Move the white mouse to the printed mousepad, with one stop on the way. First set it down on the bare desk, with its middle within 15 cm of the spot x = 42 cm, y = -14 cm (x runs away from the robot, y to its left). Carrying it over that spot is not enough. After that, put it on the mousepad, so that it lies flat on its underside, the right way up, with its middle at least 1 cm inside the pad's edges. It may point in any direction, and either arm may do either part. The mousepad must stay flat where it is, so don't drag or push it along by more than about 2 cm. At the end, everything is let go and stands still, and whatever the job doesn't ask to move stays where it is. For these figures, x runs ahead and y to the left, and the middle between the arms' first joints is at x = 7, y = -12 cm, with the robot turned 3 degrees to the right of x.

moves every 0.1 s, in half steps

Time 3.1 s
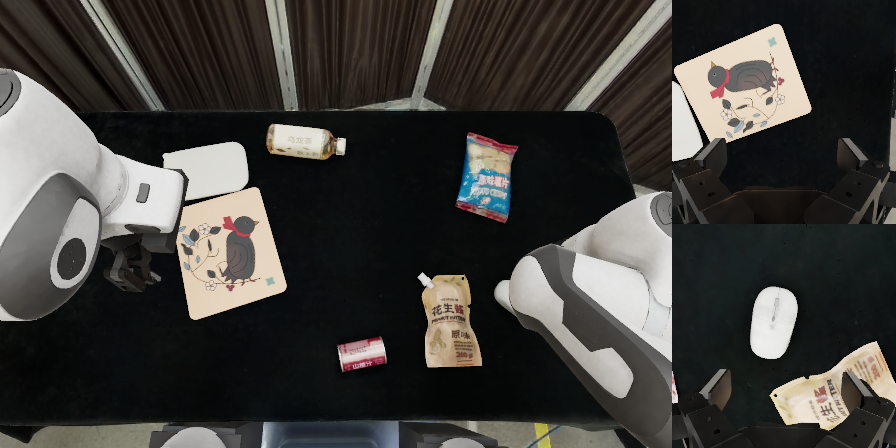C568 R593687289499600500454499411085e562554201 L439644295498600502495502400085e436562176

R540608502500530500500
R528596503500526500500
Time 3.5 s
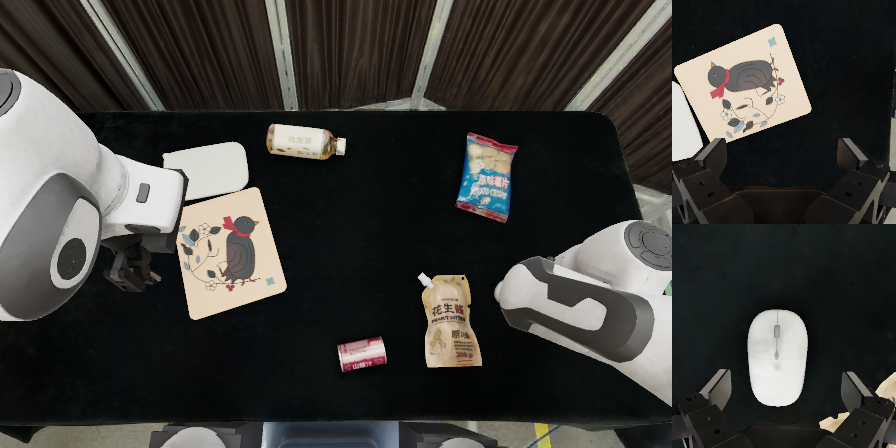C568 R598704288499600500440499420085e568554221 L439644295498600502495502400085e436562176

R500518504
R500506502
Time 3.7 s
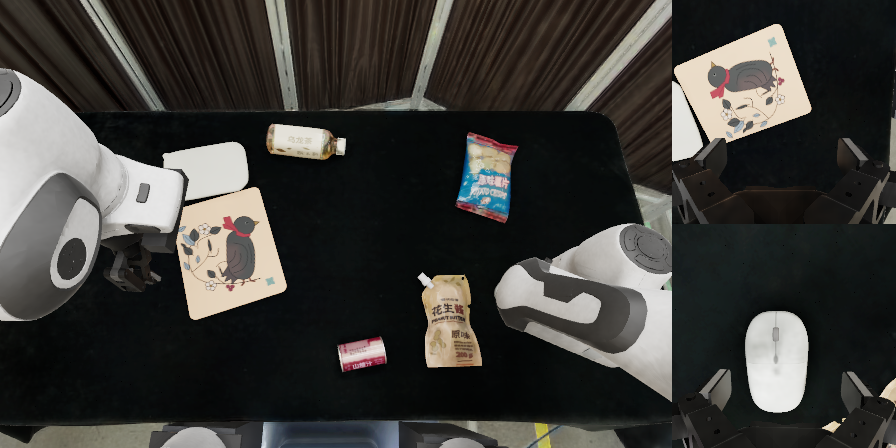C568 R598706289499600500438500421085e569555224 L439644295498600502495502400085e436562176

R500498504
hold
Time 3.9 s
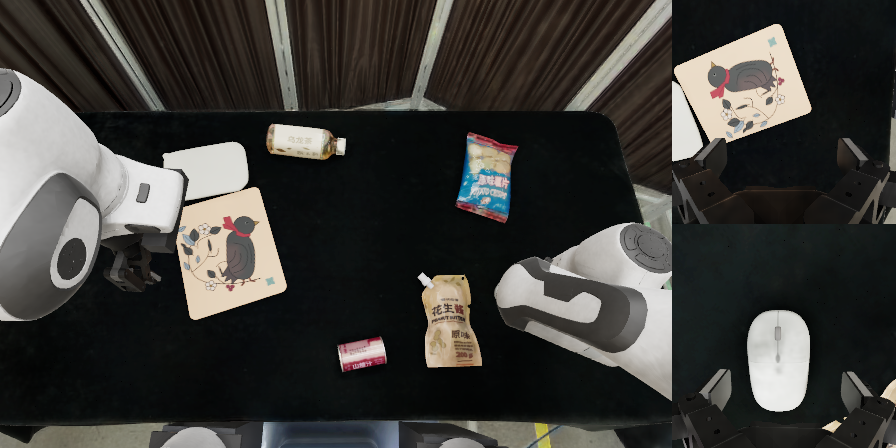C568 R598706289499600500438500421085e569555224 L439644295498600502495502400085e436562176

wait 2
R500512504
R503524508
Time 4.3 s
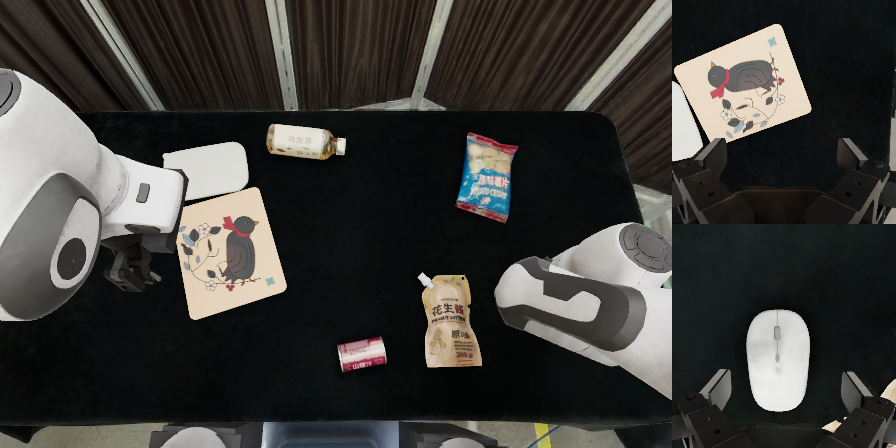C568 R598707289499600500438500422085e569555226 L439644295498600502495502400085e436562176

R505540510
R505546510
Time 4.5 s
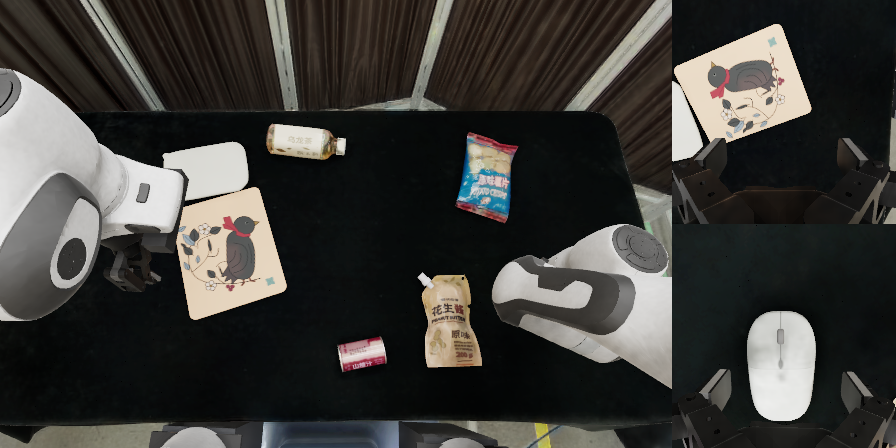C568 R599711290499600500438499422085e571557231 L439644295498600502495502400085e436562176

R503540506
R501532506
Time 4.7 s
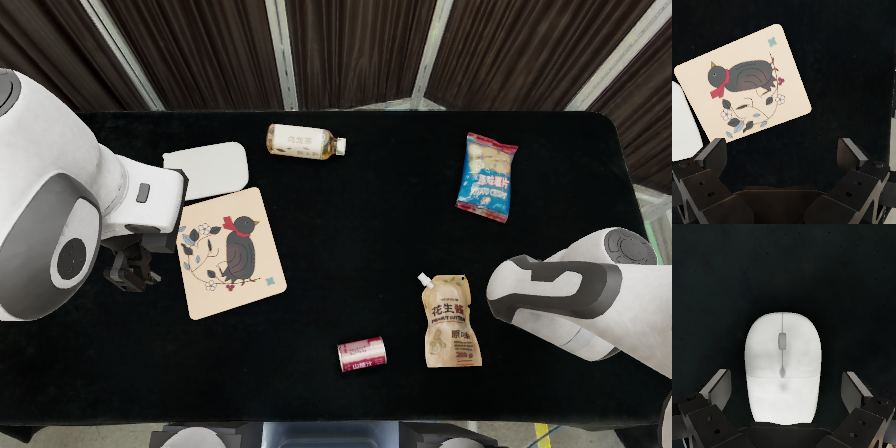C568 R599715290499600500438499422085e572559236 L439644295498600502495502400085e436562176

R502522504
R502516502
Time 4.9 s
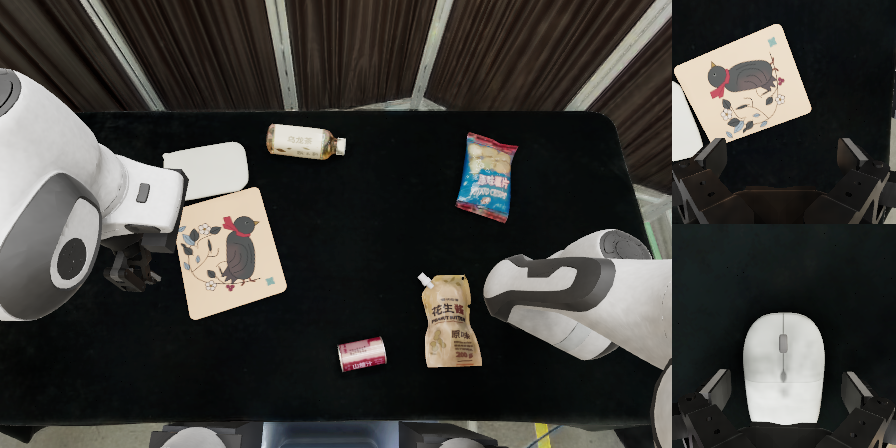C568 R599717290499600500438499422085e572560238 L439644295498600502495502400085e436562176

R502508500
hold
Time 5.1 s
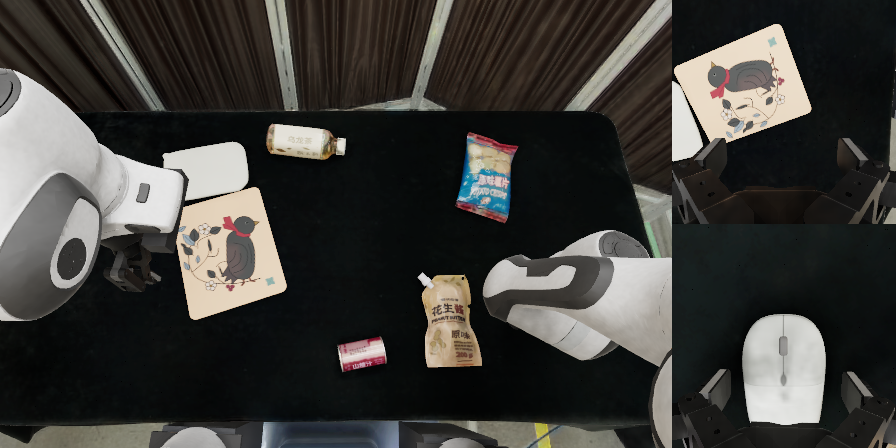C568 R599718290499600500438499421085e573560239 L439644295498600502495502400085e436562176

hold
hold
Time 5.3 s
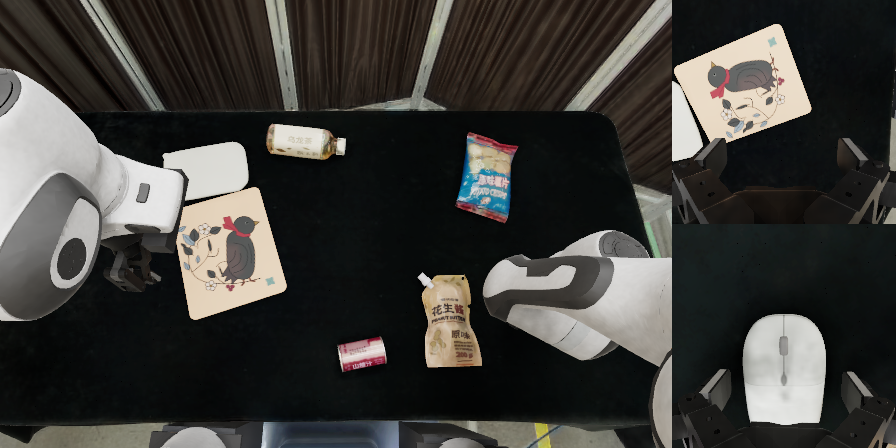C568 R599718290499600500438500421085e573560239 L439644295498600502495502400085e436562176

R500502500500498500460
R500502500500498500460
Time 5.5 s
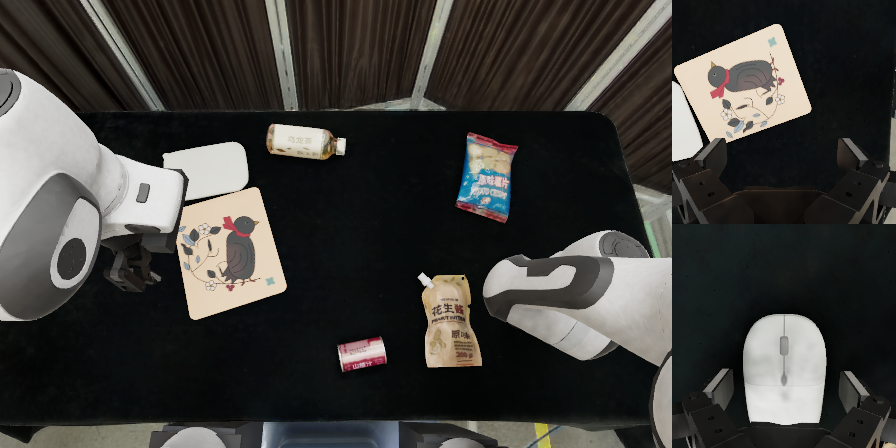C568 R599718290499600500439500421077e573560239 L439644295498600502495502400085e436562176

R500502500500500500460
R500500502500500500460
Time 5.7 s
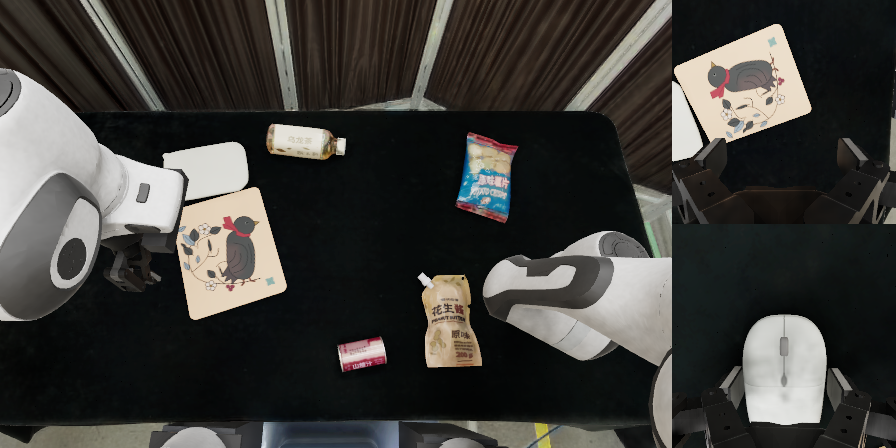C568 R599718290499600500439500421064e573560239 L439644295498600502495502400085e436562176

R500500502500500500460
R500502500500500500460
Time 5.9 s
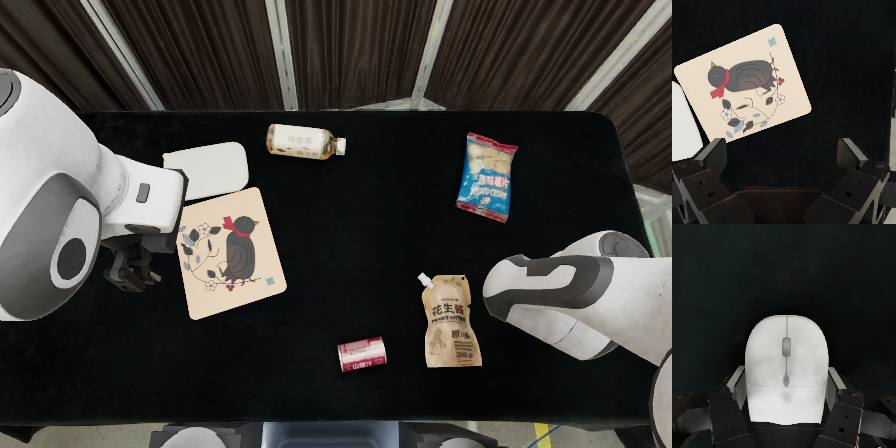C568 R599718290499600500439500421058e573560239 L439644295498600502495502400085e436562176

R500484500500500500460
R500468500500500500460
